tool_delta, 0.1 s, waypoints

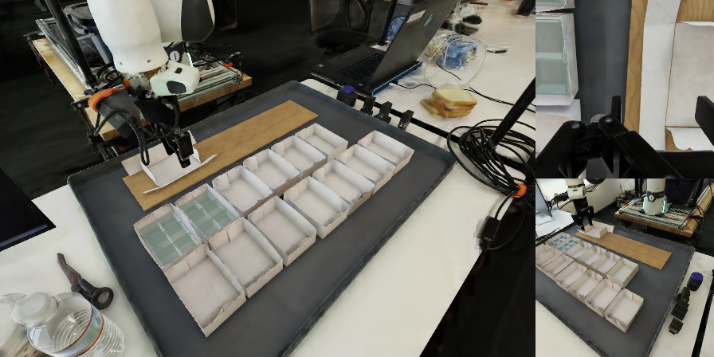R -205 400 454, 4 100 -2, -69 4 72, 64. Camera 469, 0 72 70, 100 -1 0

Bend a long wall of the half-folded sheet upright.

R500502540501501500501
